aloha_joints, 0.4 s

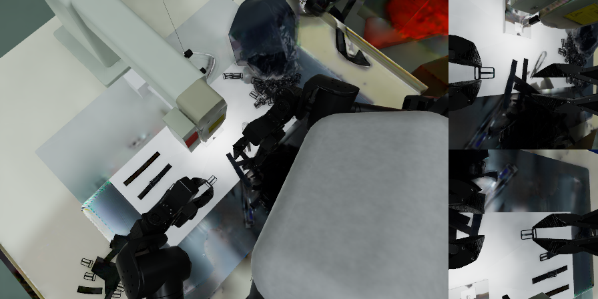R joints 14 -37 20 -131 23 35 69, 256 -98 95, 3 59 -81, 100 -6 -1, 33. L joints 5 30 -27 -120 -23 30 -68, 282 21 84, -2 -69 -73, -100 2 0, 19. Camera 176 59 916, 17 -18 -97, -72 -69 0
[0.090, 0.516, -0.471, -2.089, -0.393, 0.532, -1.193, 0.21, 0.251, -0.649, 0.341, -2.284, 0.398, 0.612, 1.211, 0.35]

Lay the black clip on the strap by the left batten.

[-0.048, 0.525, -0.310, -1.765, -0.246, 0.349, -1.189, 0.00, 0.487, -0.781, -0.020, -2.247, 0.202, 0.366, 1.234, 0.36]
